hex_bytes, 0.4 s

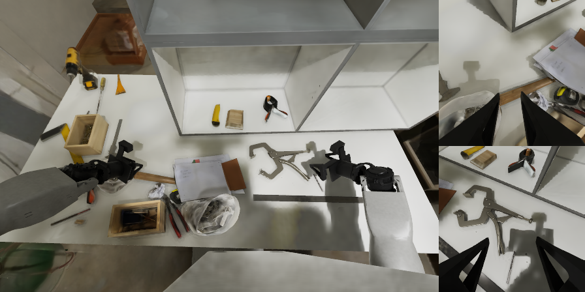R 415 683 290, -35 71 61, 87 0 50, 85. L -332 672 270, 30 81 50, 87 -2 -49, 37. Base. Head 0 62. Camera 797, 0 88 47, 100 0 0

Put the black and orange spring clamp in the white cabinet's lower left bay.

8008008008008008000B16635C66B775C7E78FD953800800800800800
